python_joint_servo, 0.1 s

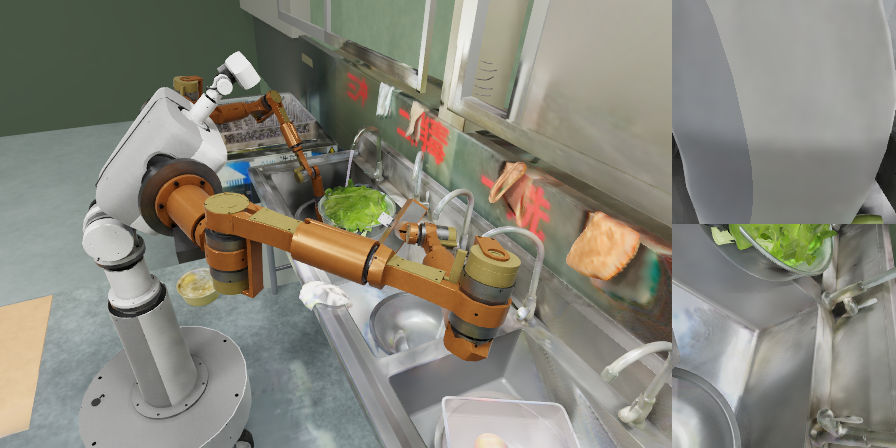R joints 42 23 -10 -113 88 20 -62, 480 -196 192, 33 78 -53, 69 18 70, 77. L joints -36 37 44 -94 -64 34 -59, 496 411 -205, 11 -6 -99, -31 -95 2, 57. Camera -18 -994 836, 31 76 -56, 93 -38 0
right.servo_j([0.736, 0.408, -0.167, -1.970, 1.537, 0.354, -1.080])
right.gripper.move(0.077)
left.servo_j([-0.621, 0.644, 0.764, -1.647, -1.123, 0.592, -1.033])
left.gripper.move(0.057)

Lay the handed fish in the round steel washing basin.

right.servo_j([0.735, 0.403, -0.167, -1.971, 1.530, 0.348, -1.076])
right.gripper.move(0.076)
left.servo_j([-0.622, 0.650, 0.767, -1.642, -1.134, 0.600, -1.022])
left.gripper.move(0.054)
